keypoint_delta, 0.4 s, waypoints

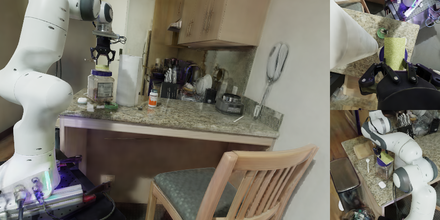R -347 134 1157, 9 97 -22, -95 2 -30, 59. Camera 333, 4 28 96, 99 -15 0

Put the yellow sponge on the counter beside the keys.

R492473482456503490532500516
